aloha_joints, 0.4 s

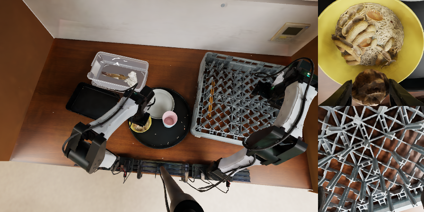R joints -29 110 109 -81 0 1, 345 -435 210, 13 -7 -99, -48 -88 0, 93. L joints -26 91 60 -66 0 -9, 209 141 93, -13 4 -99, -30 -95 0, 37. Camera 26 31 905, 33 2 -94, 9 -100 1
[-0.448, 1.590, 1.046, -1.149, 0.008, -0.159, 0.39, -0.504, 1.912, 1.894, -1.409, 0.001, 0.012, 1.00]

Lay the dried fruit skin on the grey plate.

[-0.448, 1.584, 1.066, -1.152, 0.010, -0.158, 0.35, -0.504, 1.912, 1.894, -1.409, 0.001, 0.012, 1.00]
